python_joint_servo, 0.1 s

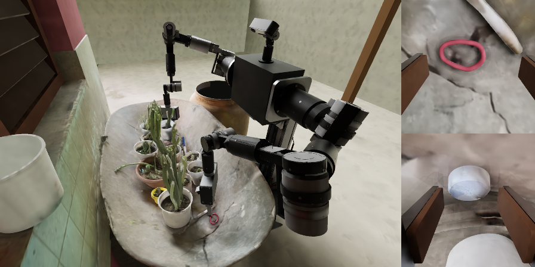R joints 17 69 -54 -107 -80 -32 20, 424 -382 16, 0 16 -99, -79 61 10, 37. L joints -19 60 30 -117 -97 72 -50, 421 362 97, -3 13 -99, -52 -85 -10, 62. Camera 630 815 791, -28 -78 -56, -94 34 0
right.servo_j([0.289, 1.197, -0.943, -1.860, -1.404, -0.551, 0.342])
right.gripper.move(0.037)
left.servo_j([-0.336, 1.047, 0.529, -2.049, -1.698, 1.263, -0.871])
left.gripper.move(0.062)

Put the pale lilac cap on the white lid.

right.servo_j([0.295, 1.209, -0.957, -1.859, -1.393, -0.537, 0.339])
left.servo_j([-0.326, 1.016, 0.549, -2.042, -1.677, 1.262, -0.855])
left.gripper.move(0.063)
